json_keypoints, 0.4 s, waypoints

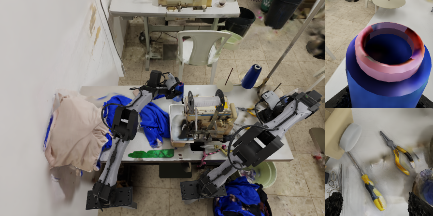R 282 -536 199, 51 8 -86, 41 -90 16, 68. L 539 -173 83, 19 -88 -43, -97 -22 2, 48. Camera -101 -34 946, 52 -3 -85, -9 -100 -2
{"right": {"points": [221.7, -546.4, 302.4, 264.3, -497.2, 192.5, 300.7, -575.8, 206.4]}, "left": {"points": [515.9, -67.6, 135.0, 506.0, -181.0, 84.0, 572.3, -165.9, 82.9]}}

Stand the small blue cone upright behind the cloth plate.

{"right": {"points": [215.2, -563.4, 234.2, 236.0, -529.1, 114.4, 286.1, -587.1, 132.4]}, "left": {"points": [515.9, -67.6, 135.0, 527.4, -176.1, 83.6, 550.9, -170.8, 83.2]}}
